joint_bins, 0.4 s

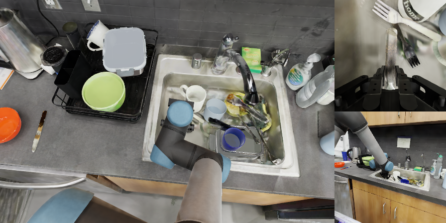R joints -203 -60 111 -154 -85 -13, 623 -95 -75, 23 0 -97, -15 -99 -3, 18. Camera 285 -57 753, 45 0 -89, 0 -100 0

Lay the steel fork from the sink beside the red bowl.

128 101 122 161 128 128 0
